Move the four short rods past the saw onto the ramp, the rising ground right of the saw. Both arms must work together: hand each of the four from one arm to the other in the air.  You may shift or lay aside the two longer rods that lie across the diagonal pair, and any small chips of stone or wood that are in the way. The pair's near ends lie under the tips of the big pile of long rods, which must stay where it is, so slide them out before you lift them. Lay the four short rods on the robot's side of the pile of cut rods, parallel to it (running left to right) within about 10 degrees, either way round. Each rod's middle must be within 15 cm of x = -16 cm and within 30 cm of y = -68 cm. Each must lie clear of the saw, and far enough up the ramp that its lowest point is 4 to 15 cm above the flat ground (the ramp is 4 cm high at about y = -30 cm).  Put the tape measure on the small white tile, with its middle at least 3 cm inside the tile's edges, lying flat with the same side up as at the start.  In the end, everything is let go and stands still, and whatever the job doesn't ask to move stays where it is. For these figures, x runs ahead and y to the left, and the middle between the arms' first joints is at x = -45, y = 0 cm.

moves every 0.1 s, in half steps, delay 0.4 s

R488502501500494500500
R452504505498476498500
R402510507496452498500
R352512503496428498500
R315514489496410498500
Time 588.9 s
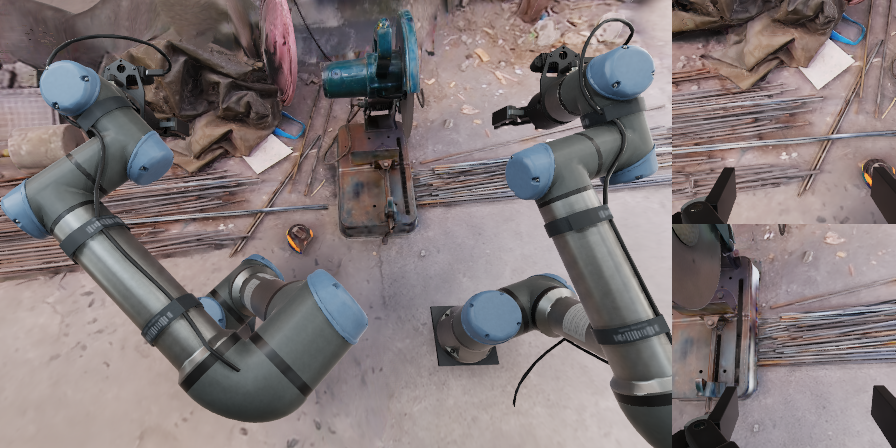C563 R598666396497588547600502503087 L403670389498589546600500503088

R289514471498396498500
R280514448500390500500
R282510426502388504500
R297508409504390506500
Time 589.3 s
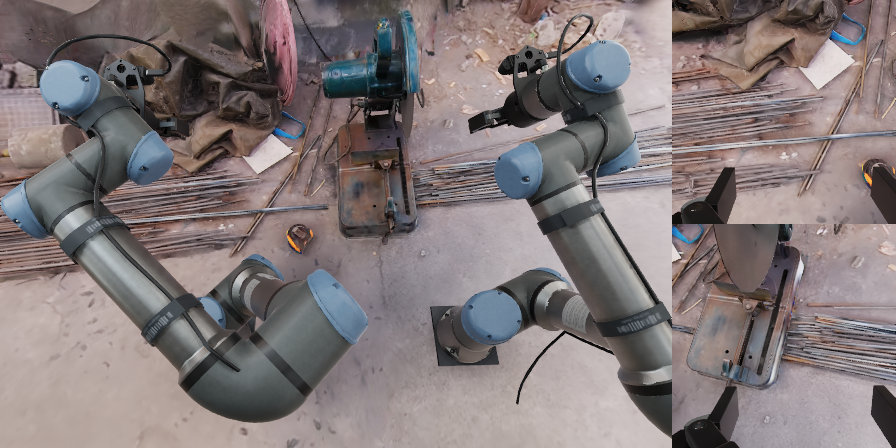C563 R580668396483589542594501535087 L403670389498589546600500503088

R320506399504400506500
R352502401505414508500
R390500416502434506500
R434500447502458506500
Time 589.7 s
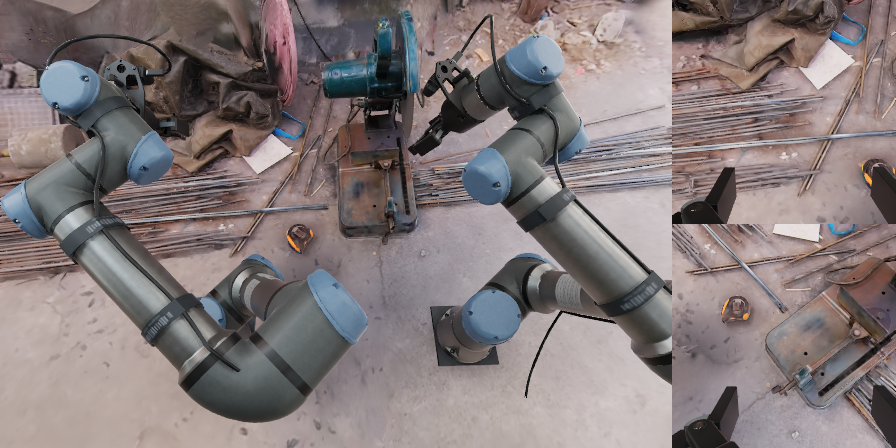C563 R536671384458589518542502591087 L403670389498589546600500503088

R470498476502482502500
R494498494
hold
hold
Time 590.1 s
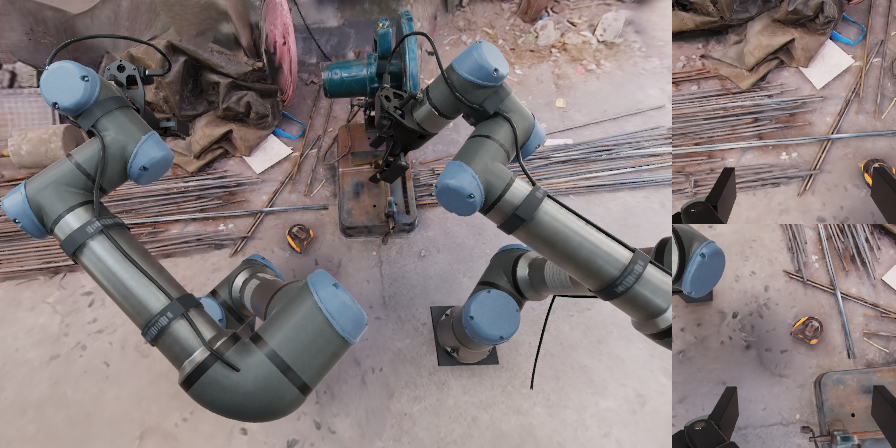C563 R514672369450587499498500600087 L403670389498589546600500503088

hold
L498504504
L497516512
L494536529498502498500
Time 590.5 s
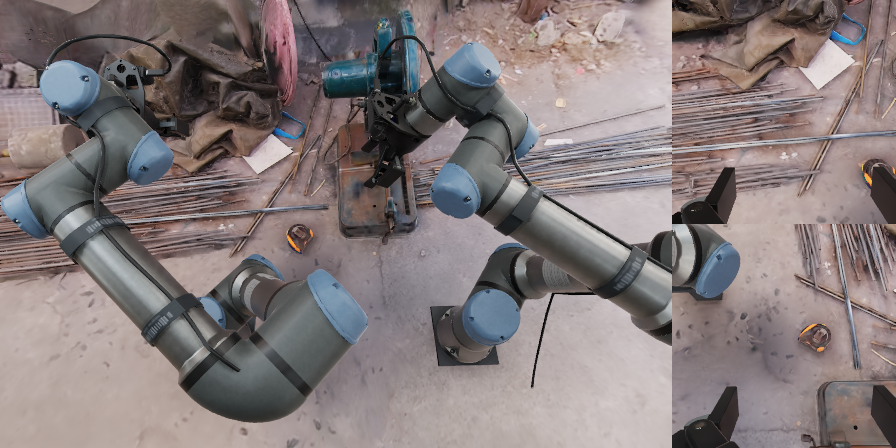C563 R514671368450587498497500600087 L403670389498589546600500503088

L497558542496506498500
L498578556494508496500
L507598566494508498500
L515616573494508496500
L532636576492508499500
L547650571492510497500
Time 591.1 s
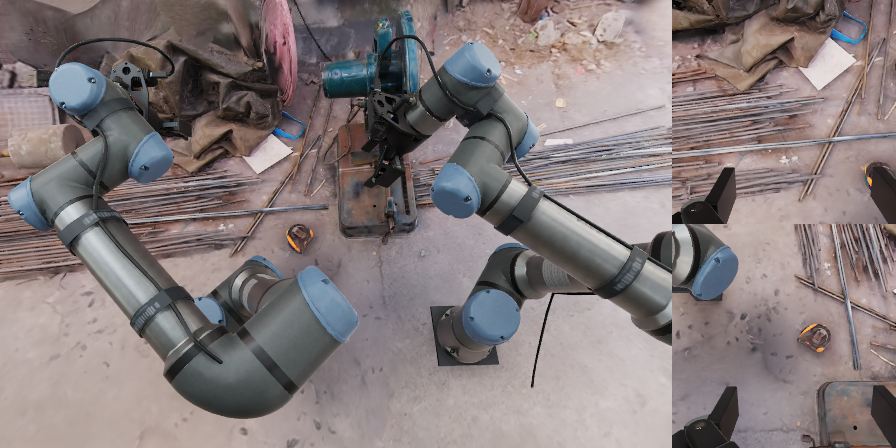C563 R514671368450587498497500600087 L402679396500589545600499501088

L565664563490510499500
L580672550492512499500
L597678537490512501500
L609678516492512501500
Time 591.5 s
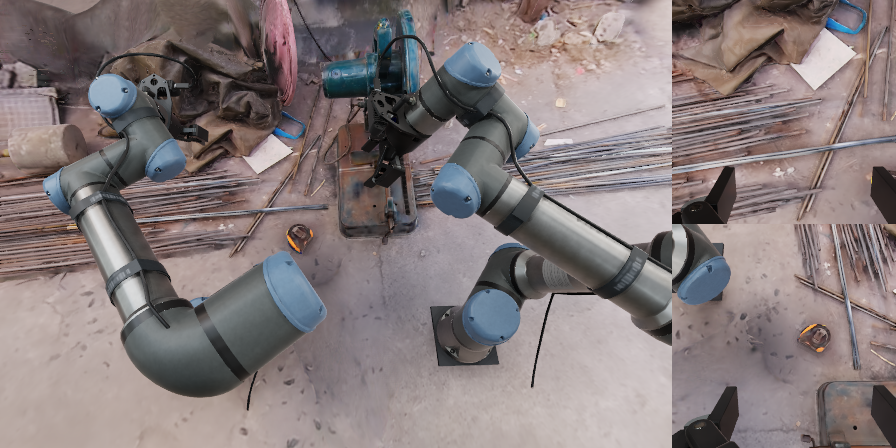C563 R514671368450587499497500600087 L405699408503591541600498497088

L618676495490512501500
L620668473492512501500
L619658455492512503500
L614644440494510502500
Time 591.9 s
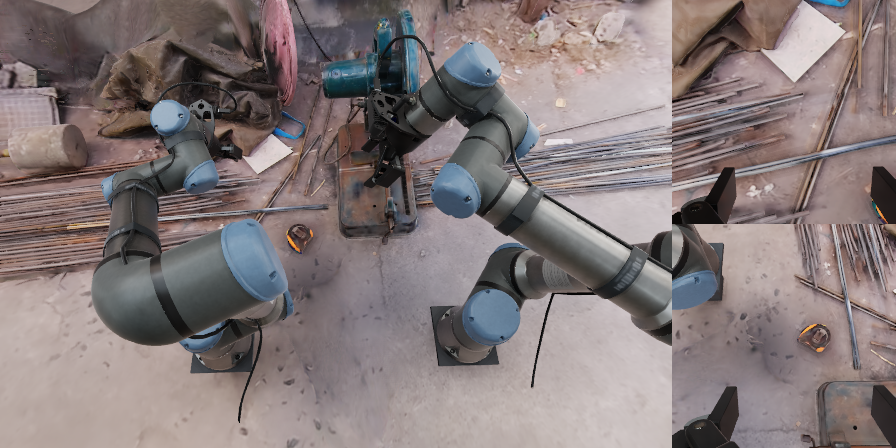C563 R514671368450587499497500600087 L422734417507593535599497489088

L605630426492510503500
L594612419494510502500
L582594416494508504500
L568576419496508504500
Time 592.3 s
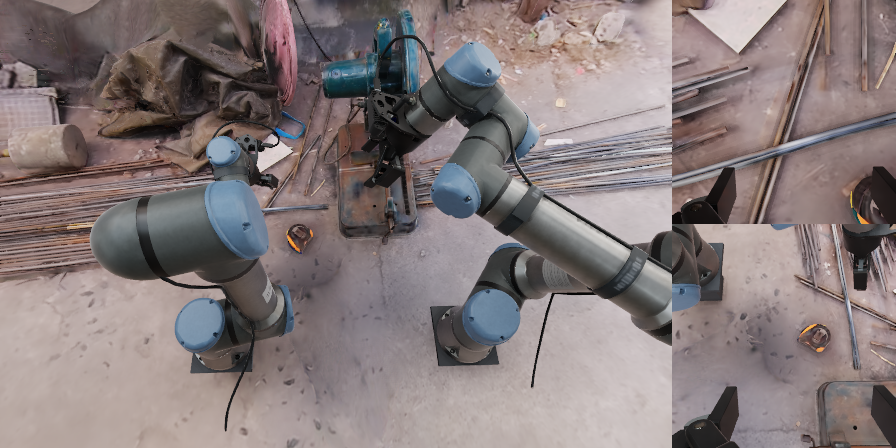C563 R514671368450587499497500600087 L441760411508595531599497483088

L555562426496506502500
L542546437498506502500
L531532452
L518518469
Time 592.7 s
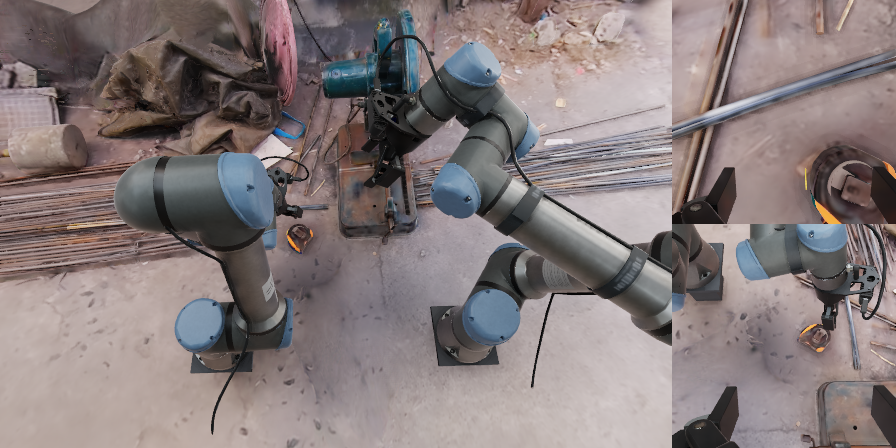C563 R514671368450587498497500600087 L459782395507596526597499478088

L509510485
L504504496
hold
hold
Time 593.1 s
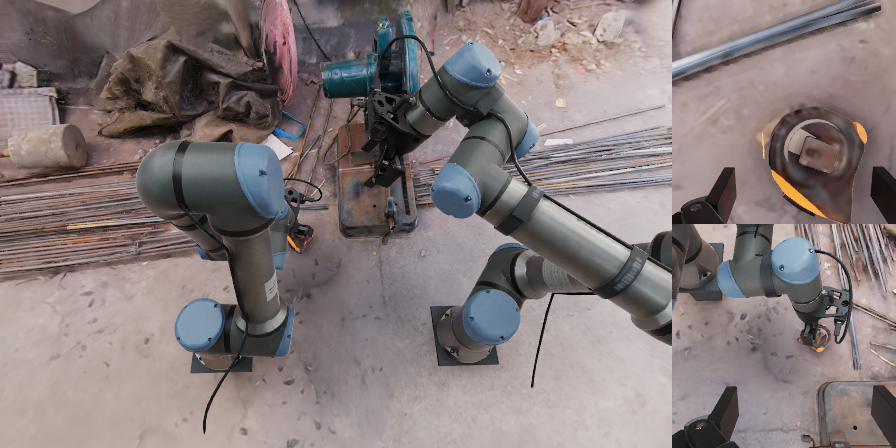C563 R514671368450587498497500600087 L464788387507596526597500475088

hold
L502502502500510500500
L504504504500516500500
L506508506498528500500
L504512506498532500500
L504512506500532500500
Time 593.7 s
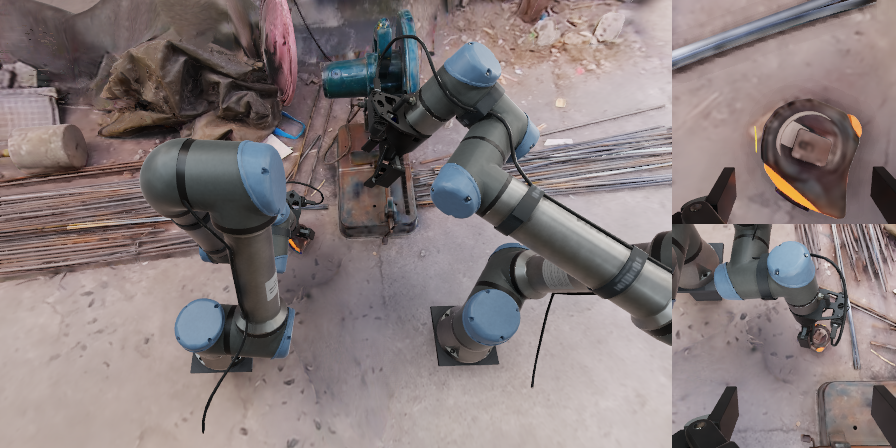C563 R514671368450587499497500600087 L465789385507596525597500474088

L502510504500524500500
L502516506500512500500
L501524508
L501530508
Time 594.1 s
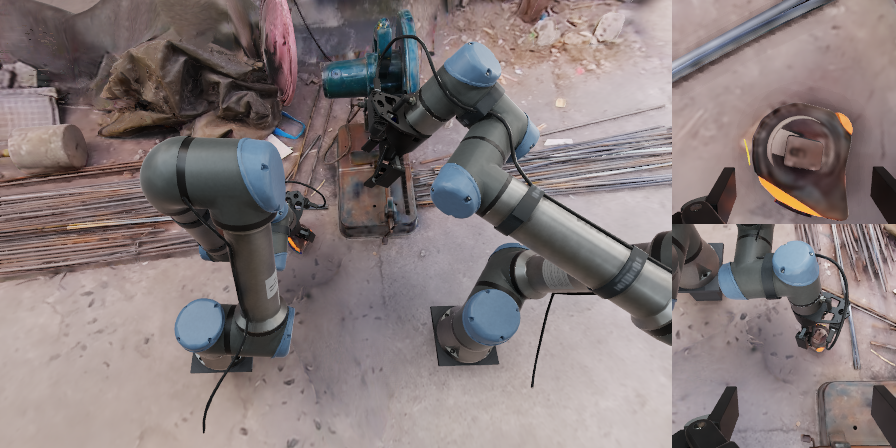C563 R514671368450587499497500600087 L466790386511597523591500458088

L503528508
L502528506
L504526506
L502522506
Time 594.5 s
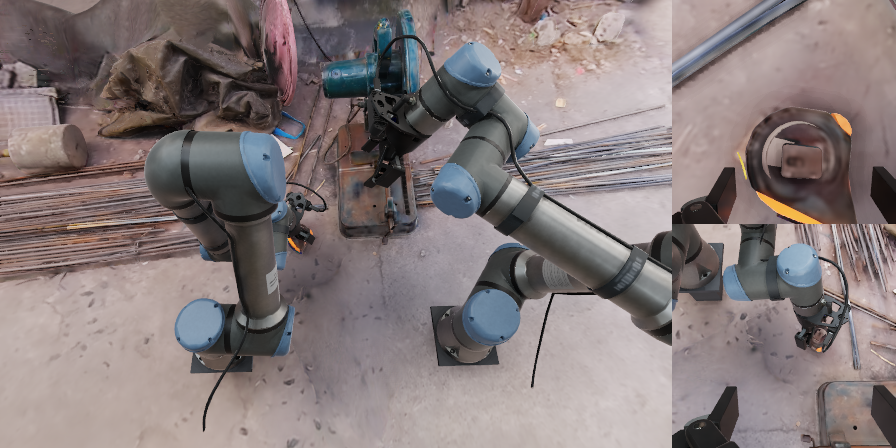C563 R514671368450587499497500600087 L467793387513597522587500451088

L502518504
L502514504
L502510502
L502506502
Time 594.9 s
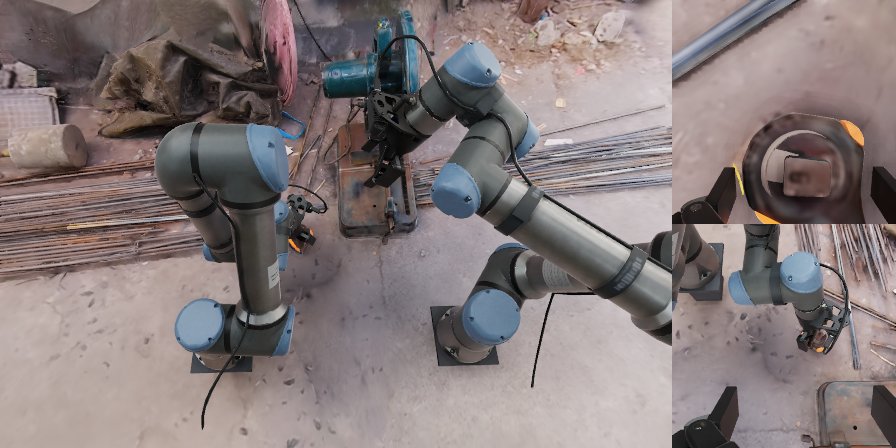C563 R514671368450587499497500600087 L468799388513597522587500451088

L500506500
hold
L500502500
L500498500500500500460
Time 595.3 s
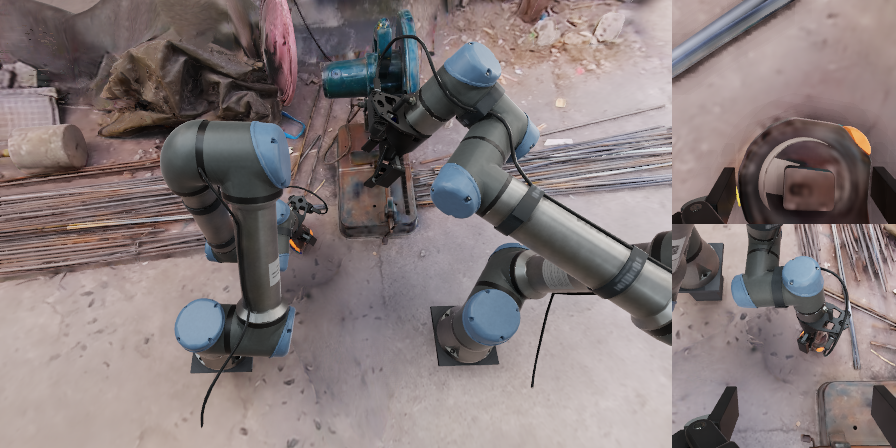C563 R514671368450587499497500600087 L468801389513597522587500451088

L500498500500500500460
L500498500500500500460
L500500500500500500460
L500476502500500500460
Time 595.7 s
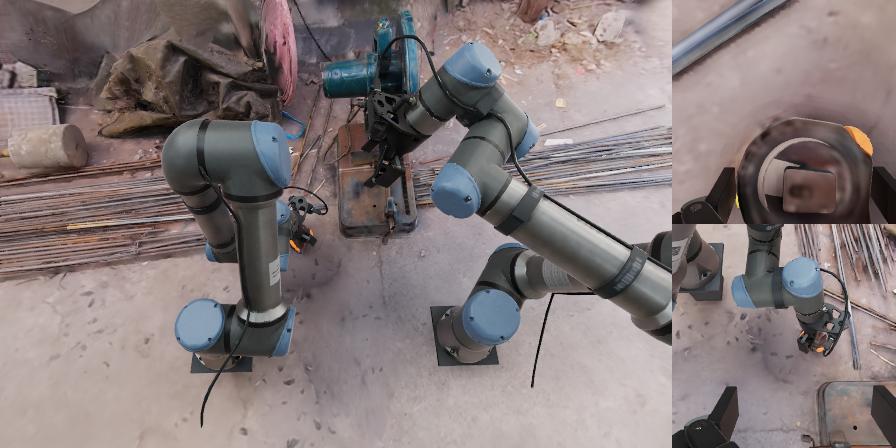C563 R514671368450587499497500600087 L468801389513597522587500451087

L500454502500500500460
L493418521
L489404537
L484412549
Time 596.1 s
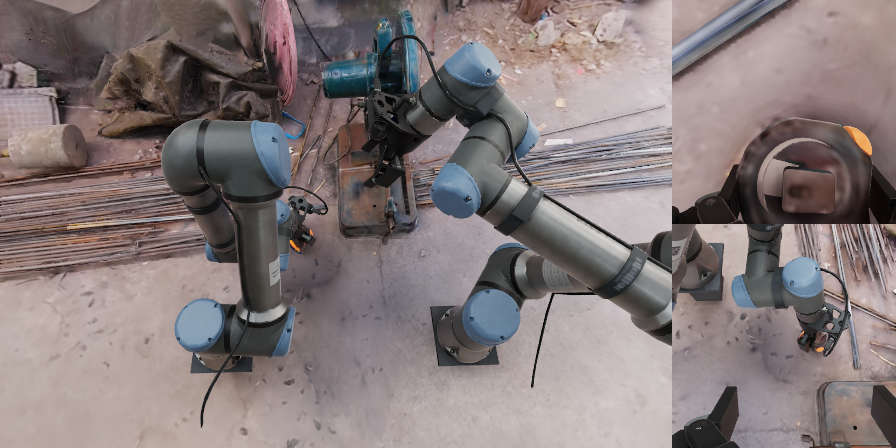C563 R514671368450587499497500600087 L468801389513597522587499451077

L483436545
L488470527
L493486515
hold
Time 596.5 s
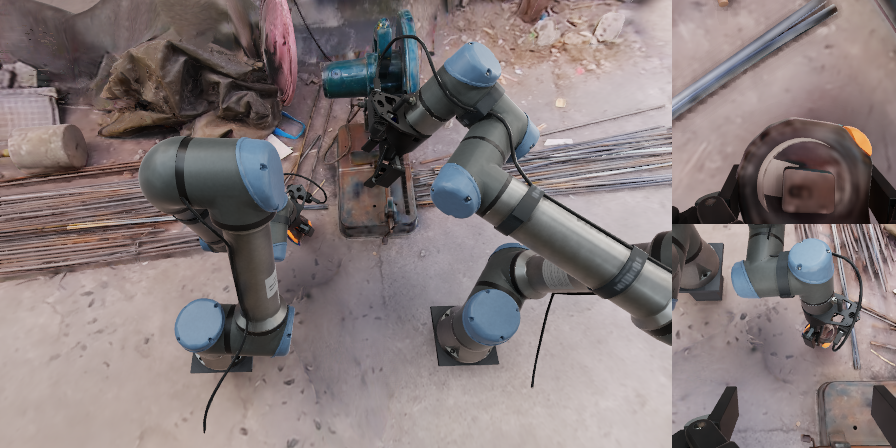C563 R514671368450587499497500600087 L467785394513597522587500451077

hold
hold
hold
L495500510500496500490
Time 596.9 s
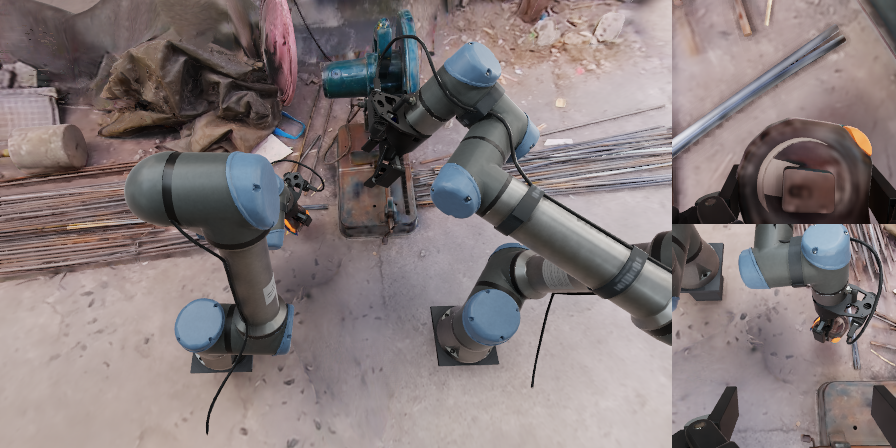C563 R514671368450587499497500600087 L466781397513597522587500451077

L491502539500490500490
L482504578500480500490
L471510618498472500490
L461514647498464500490
L452518672498458502490
L445520682498452502490
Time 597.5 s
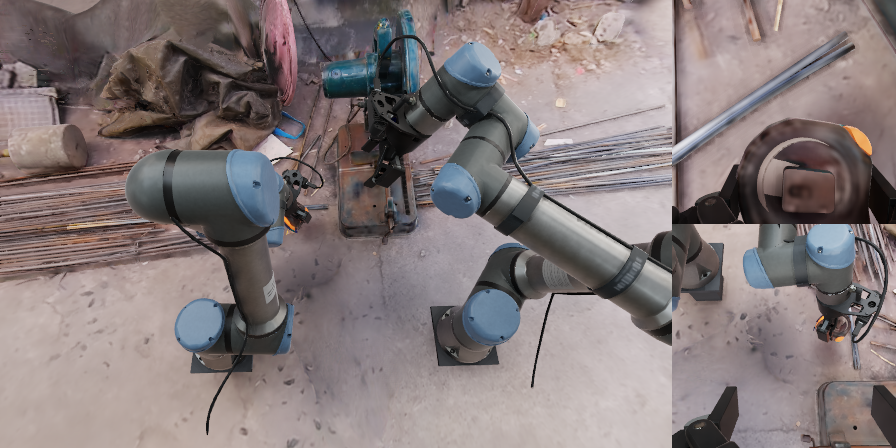C563 R514671368450587499497500600087 L465781401512597523589500454077

L439522687498450500490
L435526683500450500490
L434528673500450500490
L437528657500454500490
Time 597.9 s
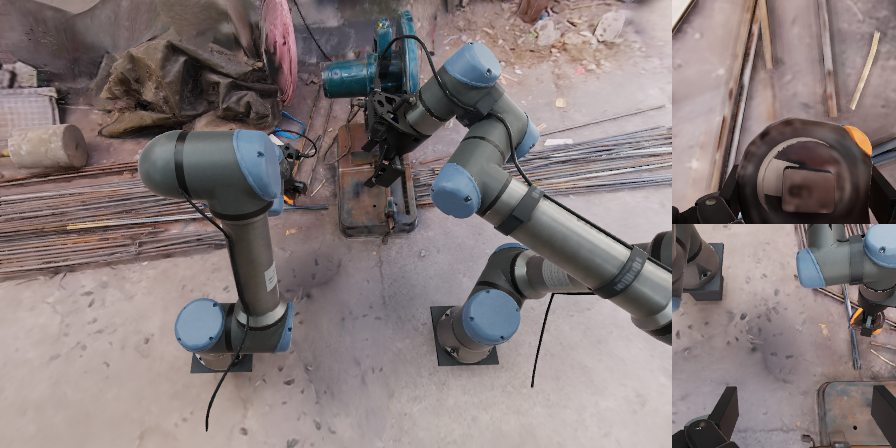C563 R514671368450587499497500600087 L458784428506597524597500476077

L440526635500458500490
L448524610502466500490
L460520581502472502490
L474514550502482500490
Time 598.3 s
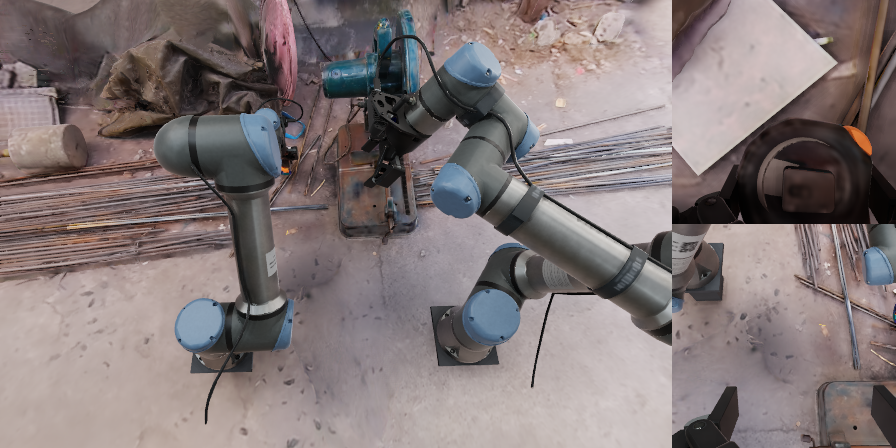C563 R514671368450587499497500600087 L445789465498597525599500511077

L487506521500492500490
L496502504
hold
hold
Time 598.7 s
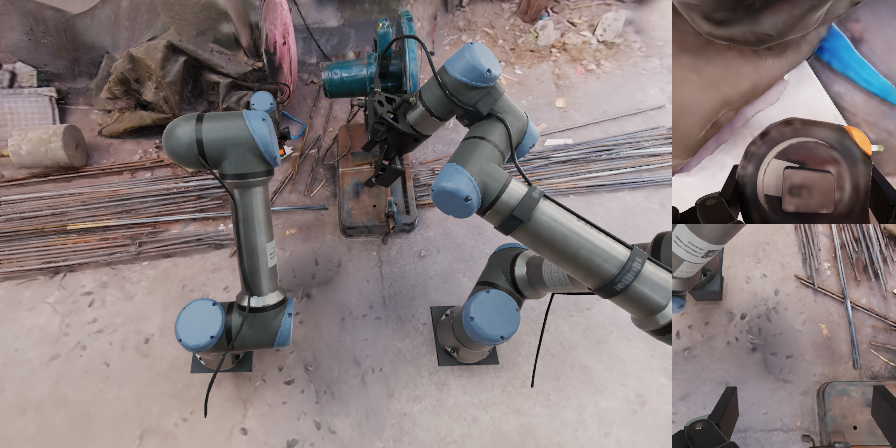C563 R514671368450587499497500600087 L438792481493597525596500527077

hold
L500508500
L500514500
L500518500
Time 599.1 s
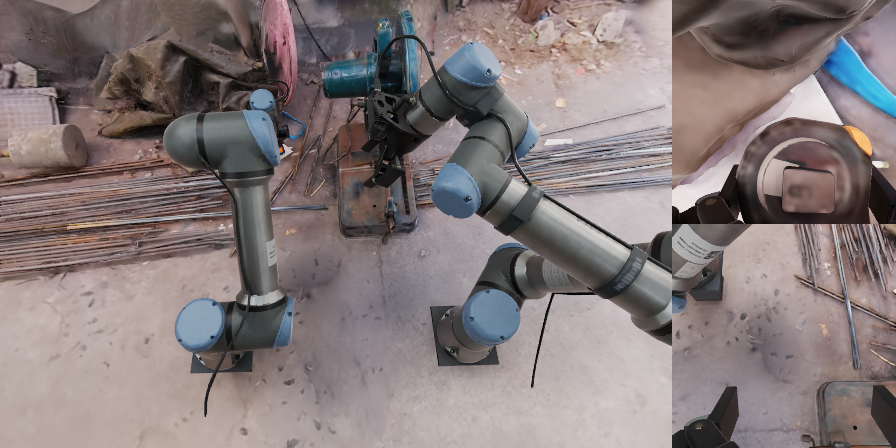C563 R514671368450587499497500600087 L437793482493597525596499529077

L500514500
L500510500
L500506500
L500504500
hold
L500502500500500500514
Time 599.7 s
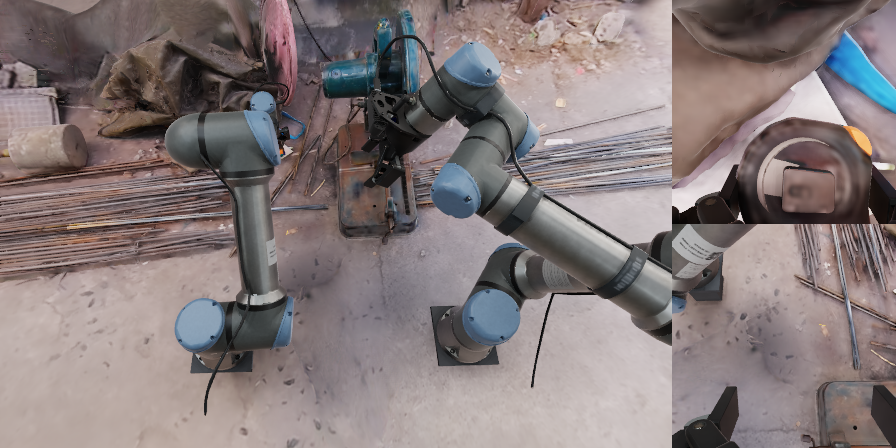C563 R514671368450587499497500600087 L437795482493597525596499529077

L500500500500500500510
L500500500500500500510
L500500500500500500506
L500480500
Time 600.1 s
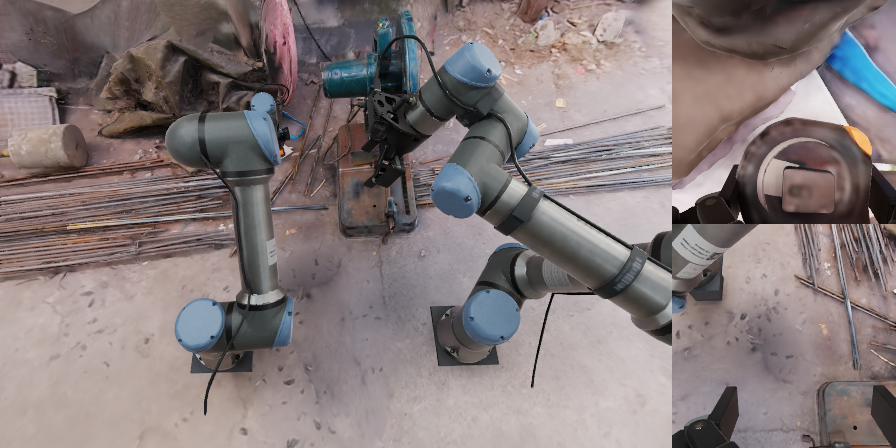C563 R514671368450587499497500600087 L437796482493597525596499529077

L500460500
L506424504
L514406505
L527416512500500500460
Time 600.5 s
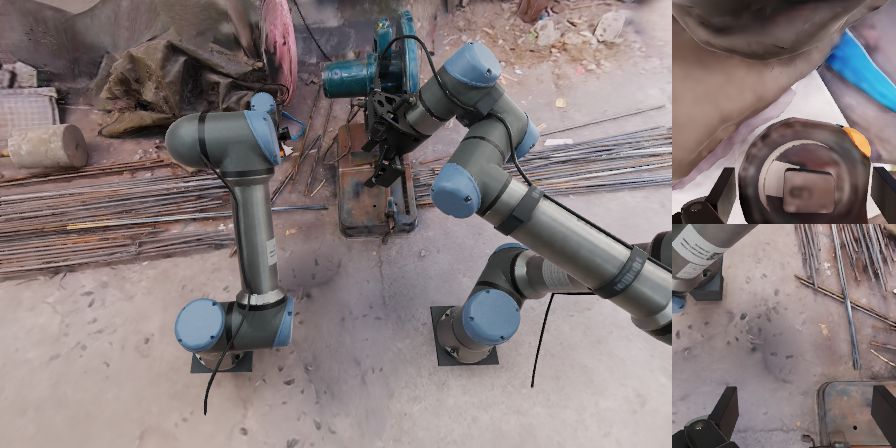C563 R514671368450587499497500600087 L437796482493597525596499529088

L539440513500502500460
L531474510500502500460
L516486503500500502460
L506496500500500502462
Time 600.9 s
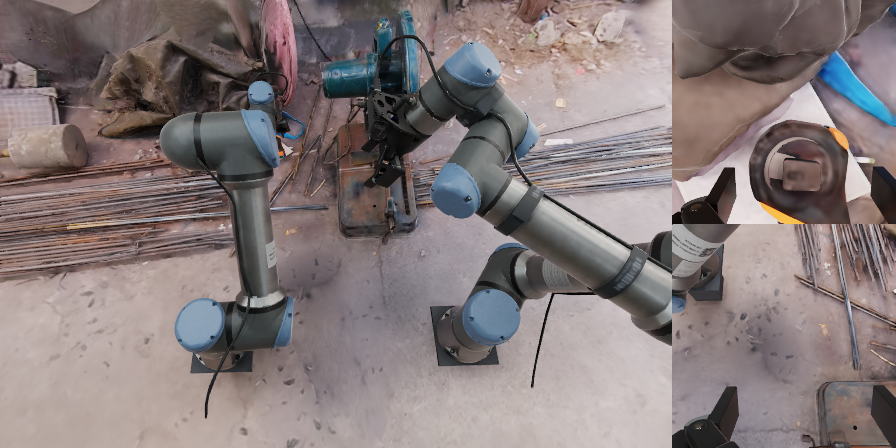C563 R514671368450587499497500600087 L437784483493597525595499530087

L506498500500500500471
L508498499500502500487
L508498499
L504498498
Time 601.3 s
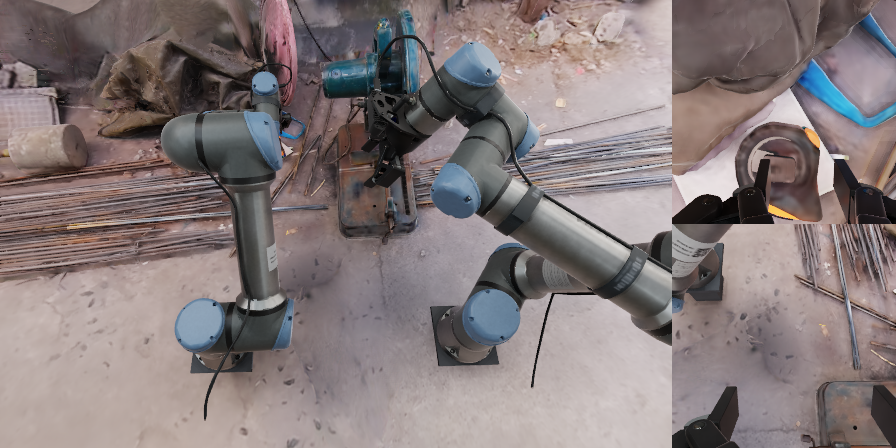C563 R514671368450587499497500600087 L441779484493597525595500530037

hold
hold
hold
hold
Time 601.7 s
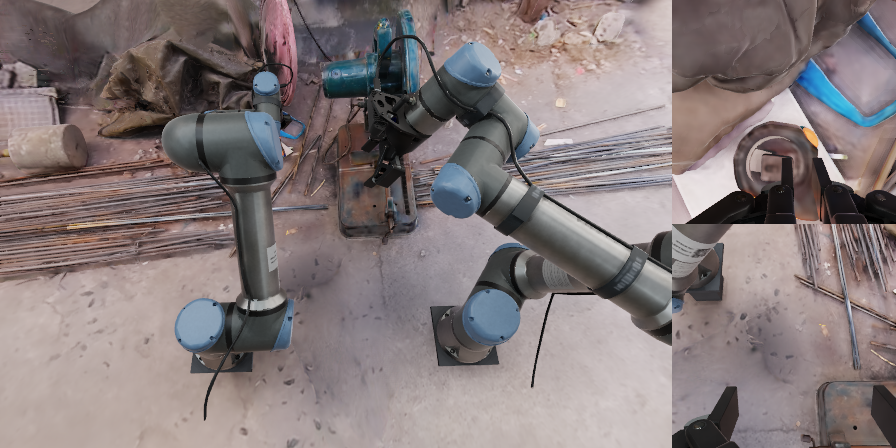C563 R514671368450587499497500600087 L441778484492597525596500529015

L519508507504506500500
L564530521512522499500
L623558535522542500500
L669580536530558500500
L684582525532562502500
L667572508528554502500
L616550498520536503500
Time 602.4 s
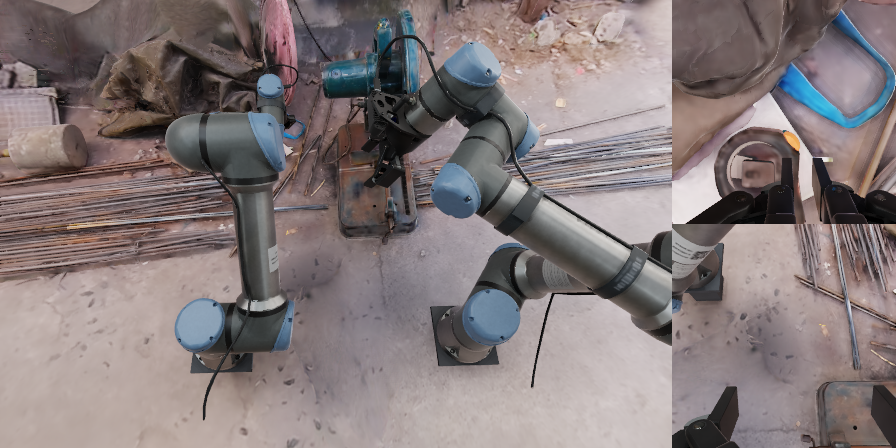C563 R514671368450587499497500600087 L448780487495595530598499521015

L554524496510516501500
L514508497
L500506498
L498504498
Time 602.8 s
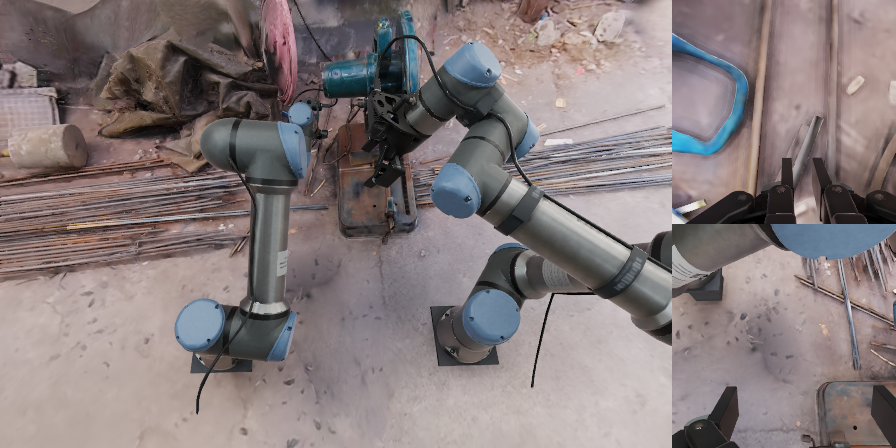C563 R514671368450587499497500600087 L479793491508588547599499486015

L498504498
L498504498
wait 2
R500500500500500500460 L500504500
R500500500500500500460 L500506500
R500500500500500500460 L500506500
R500500500500500500463 L502506500
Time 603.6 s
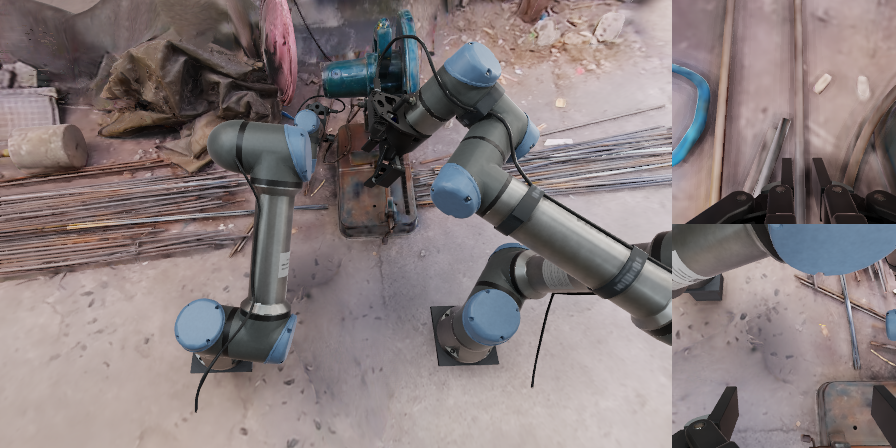C563 R514671368450587499497500600087 L483795490509586549598500481015

R500500500500500500479
R500500500500500500485 L502502502
L502502502
L502504502
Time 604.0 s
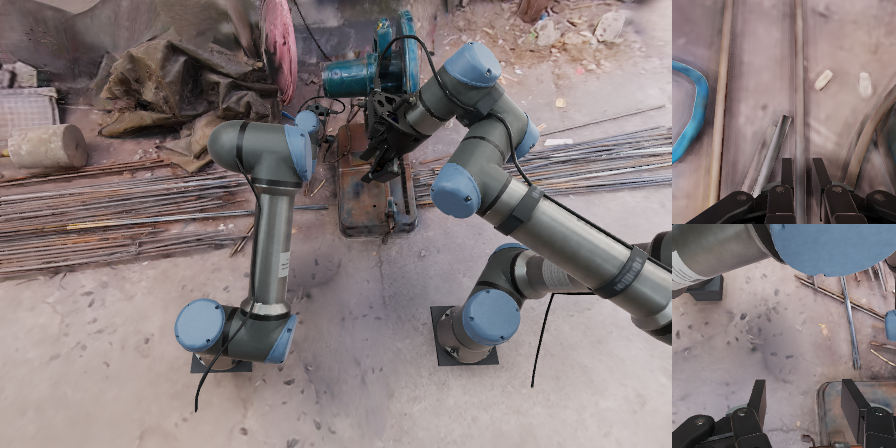C563 R514671368450587499497500600049 L483796490509587549598500482015

L502504502
L502504502
L502504502
L502504500
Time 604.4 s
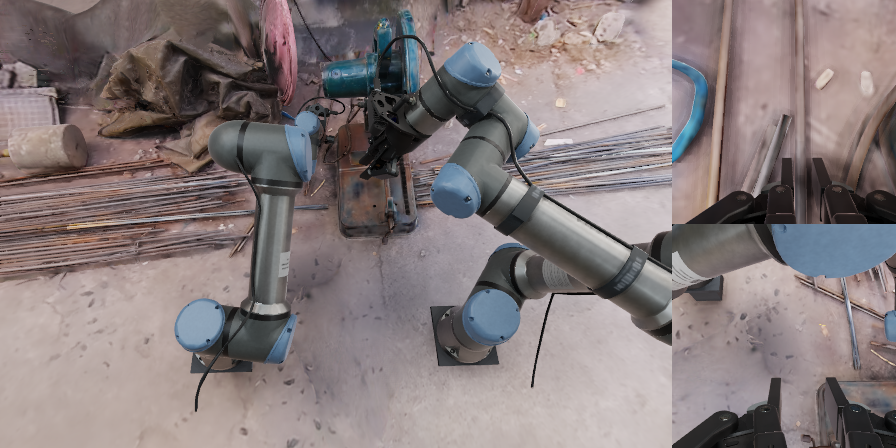C563 R514671368450587499497500600031 L483797490509587549598500482015

L502502502
L502504500
L502506500
hold
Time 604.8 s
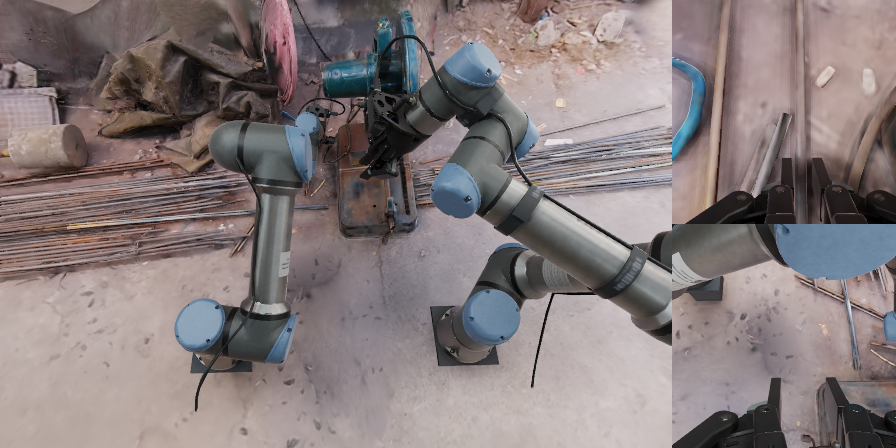C563 R514671368450587499497500600031 L483798490509587549598500482015

L502504500
L502502502
L502502502
L502502502
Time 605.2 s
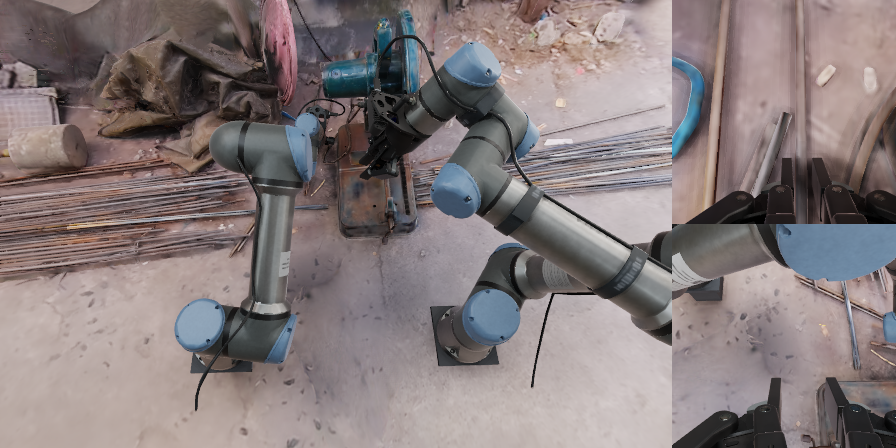C563 R514671368450587499497500600031 L483799490509587549598500482015

L502504500
L502504502
L502502502
L502502502
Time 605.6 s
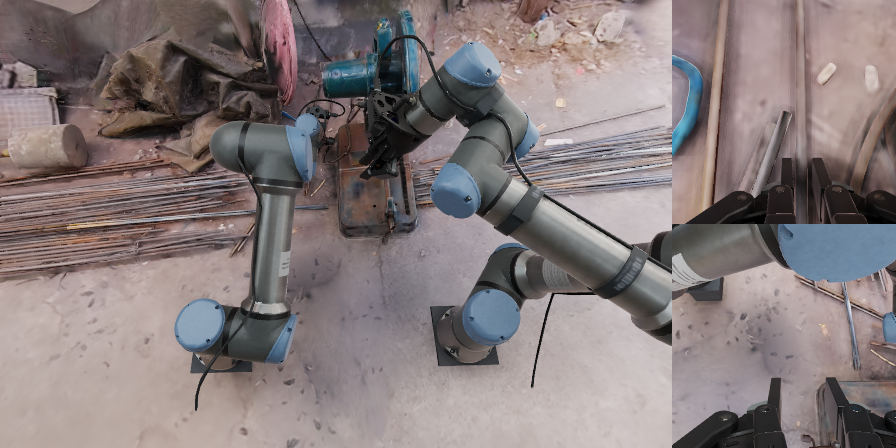C563 R514671368450587499497500600031 L483800490509587549598500482015

L502504500
L502504500
L502504500
L502504500
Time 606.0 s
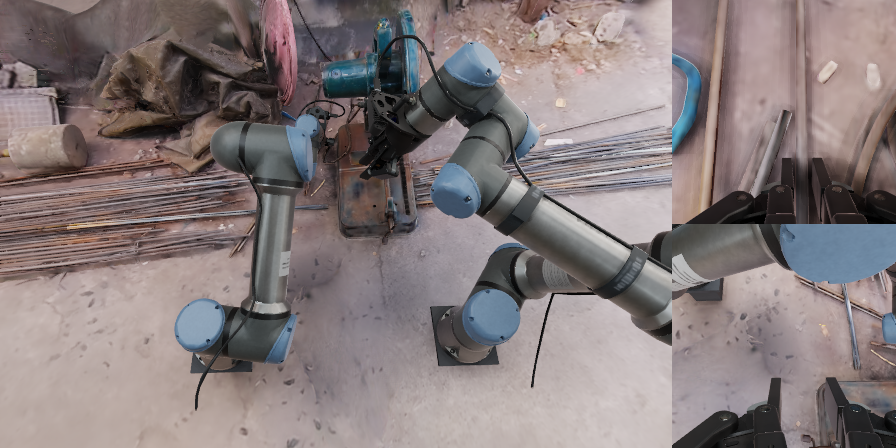C563 R514671368450587499497500600031 L483800490509587549598500482015

L502506500
L500500500
hold
L500498498
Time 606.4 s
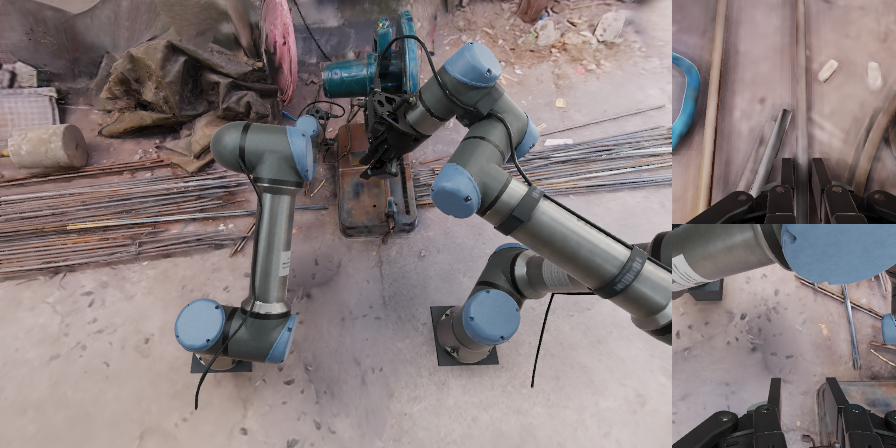C563 R514671368450587499497500600031 L483801490509587549598500482015

L500496500
L500494500
L500494502
L500492502
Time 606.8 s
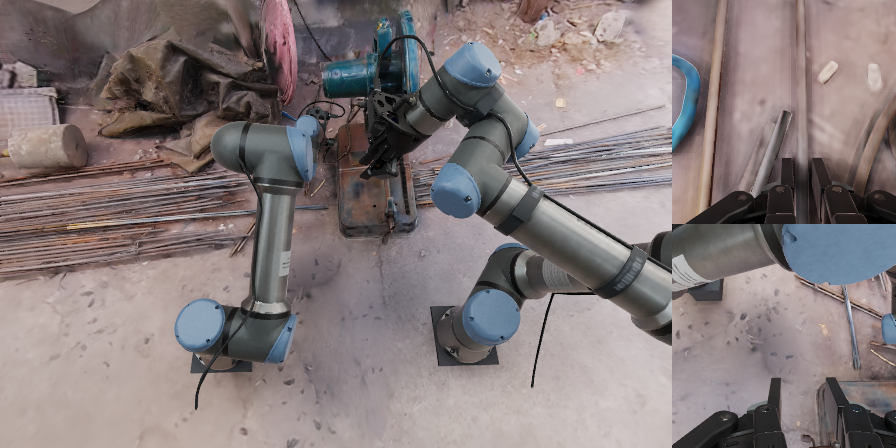C563 R514671368450587499497500600031 L483801491509586549598500482015

L500490502
L500492502
L500494502
L500494502
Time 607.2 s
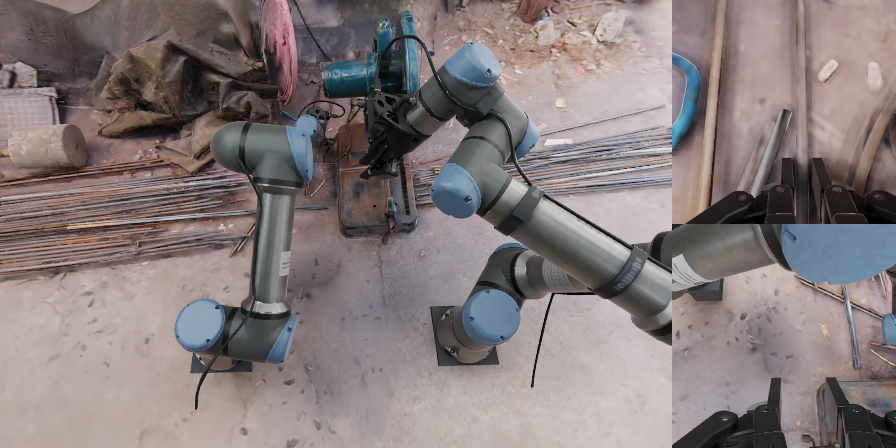C563 R514671368450587499497500600031 L483801490509587549598500482015

L500494502
L500496502
hold
L500498504
L500498506
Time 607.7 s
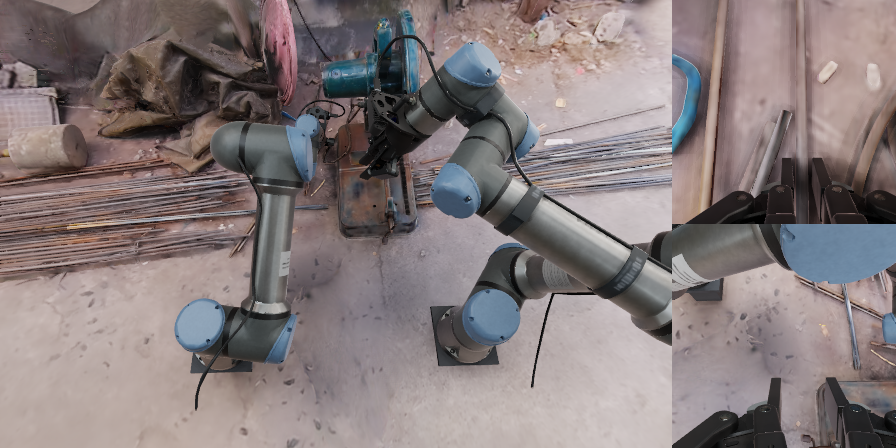C563 R514671368450587499497500600031 L483800491509587549598500482015

L501500508
L500502506
L500504506
L500504504
L500506506
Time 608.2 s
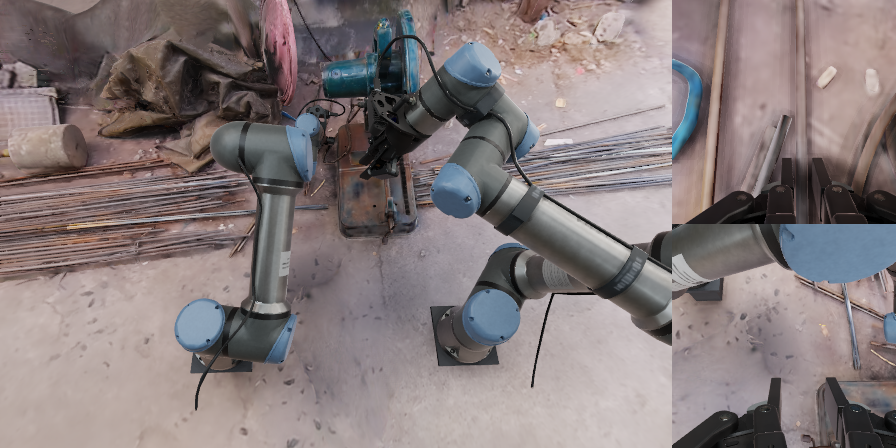C563 R514671368450587499497500600031 L483799491509587549598500482015

L498506504
L498506504
L498504504
L498504506
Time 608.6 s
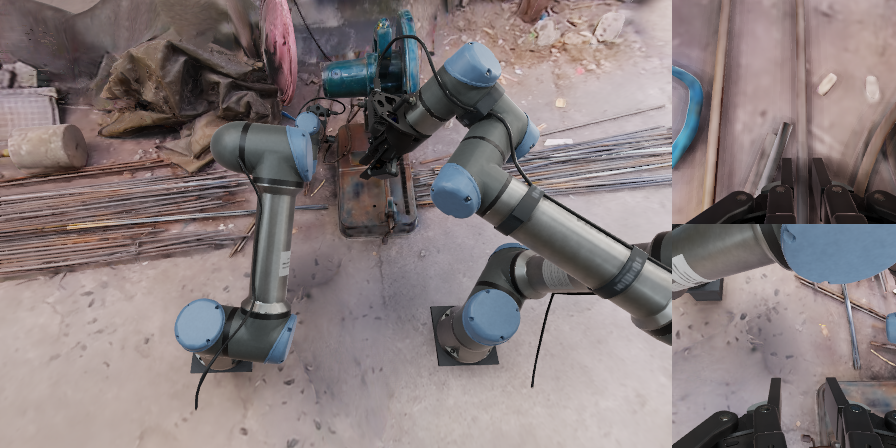C563 R514671368450587499497500600031 L483799493509586549598500482015

L498504506
L498506504
L498506504
L498506502500500500485
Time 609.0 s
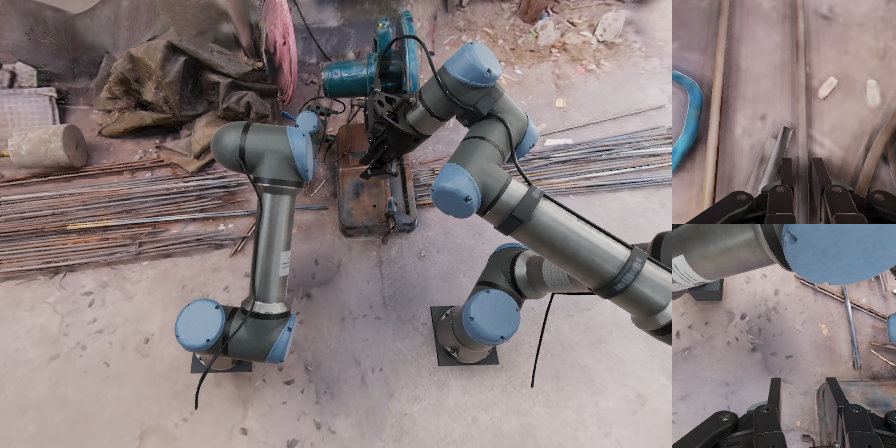C563 R514671368450587499497500600031 L483799494509586549598500481015

L498504500500500500485
L498504498500500500486
L498504498500500500493
L498504500500500500493
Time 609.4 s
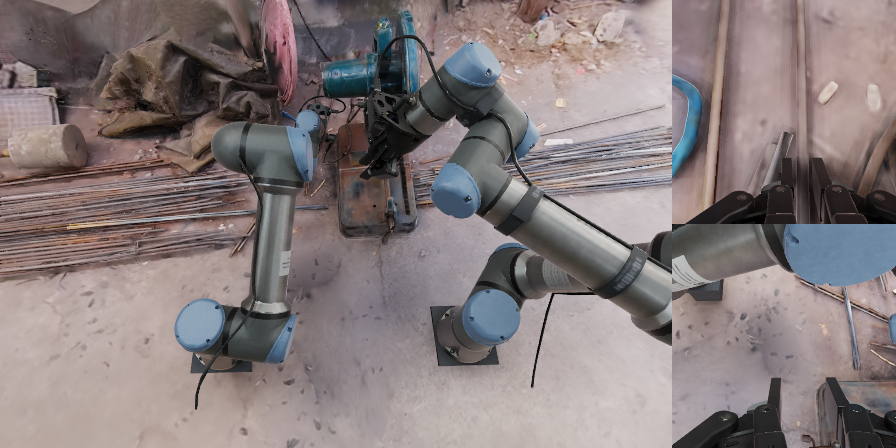C563 R514671368450587499497500600031 L484799495509586549598500481015

L498504500500500500493
L498504500
L498504498
L498504498
L498504498
L498504500
L498504500
L495484488
L500500500
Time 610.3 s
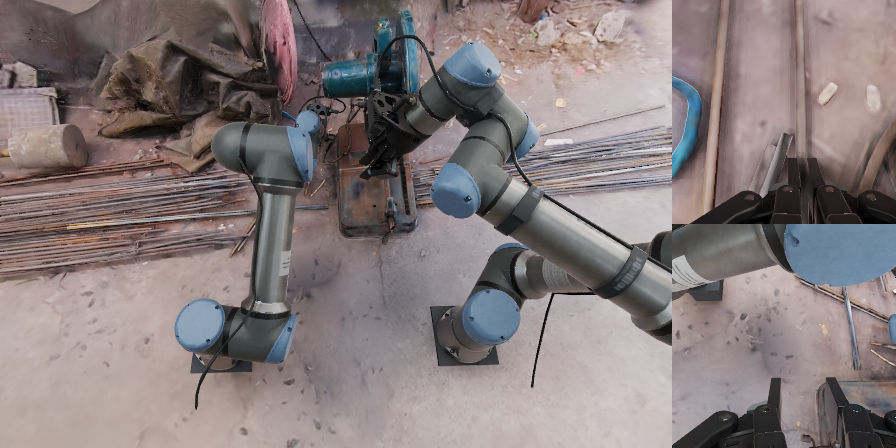C563 R514671368450587499497500600031 L484799495510586550598500481008

L500500500
L501504508
L500498494
hold
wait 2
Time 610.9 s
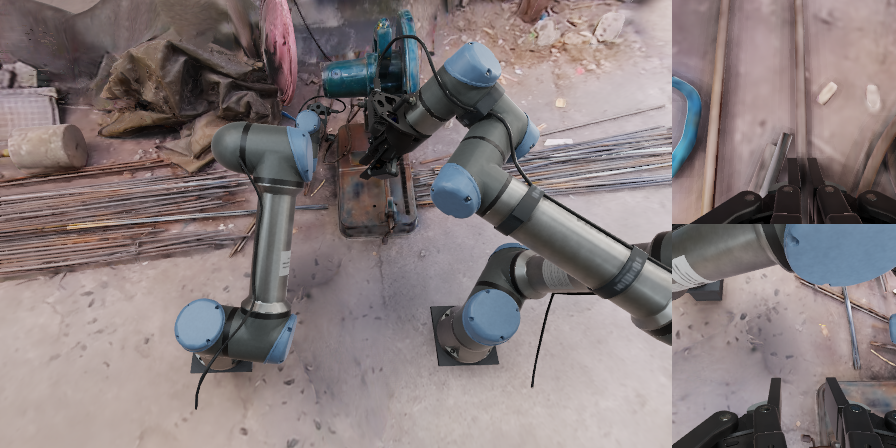C563 R514671368450587499497500600031 L484799494510586550598500481008

L500496500
L500494500
L500492500
L500490502
L500486502
L500482502
L500478502
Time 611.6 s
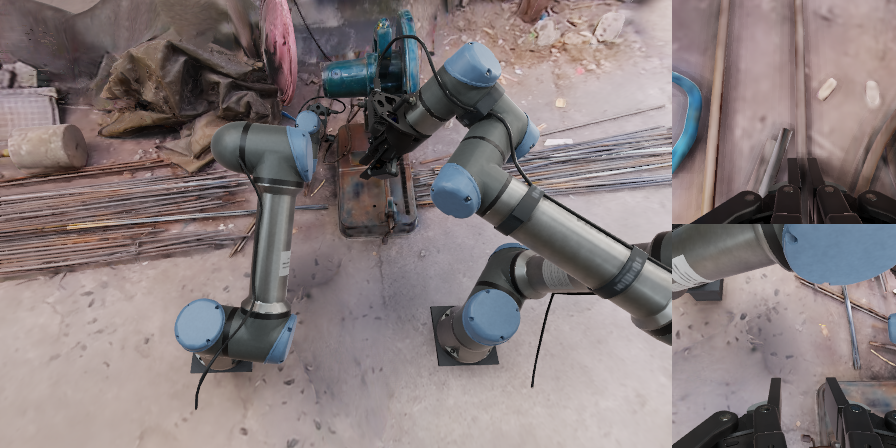C563 R514671368450587499497500600031 L484799494509587549598500481008

L500484504
L500490504
L500496502
L500496502
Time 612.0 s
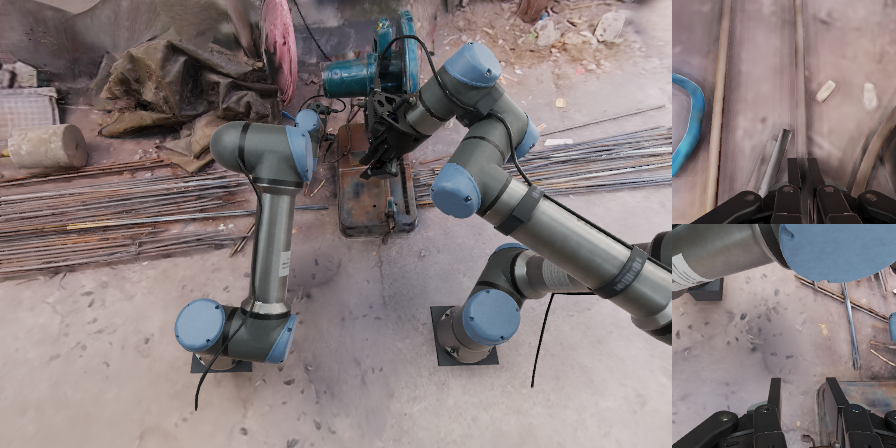C563 R514671368450587499497500600031 L484797493509587549598500481008

L500496502
L500494504
L500496502
hold
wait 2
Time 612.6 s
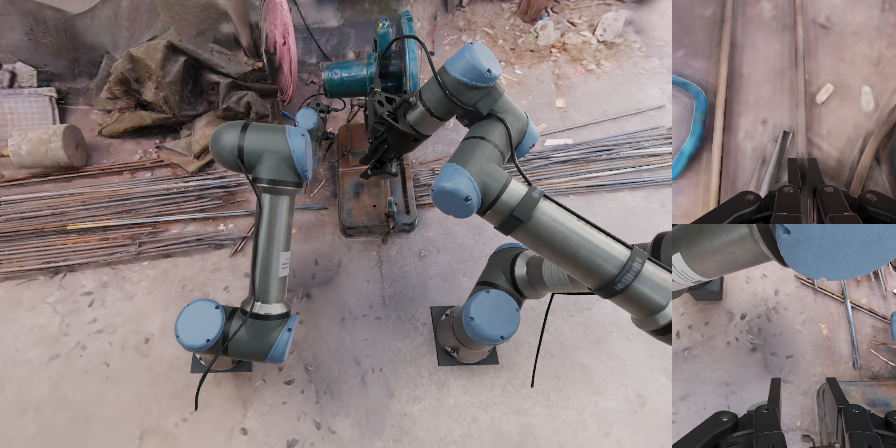C563 R514671368450587499497500600031 L484796494509586549598500481007

L497480490
L494460478
L480438449500504500493
L467432428500506500493
L451428409500508500493
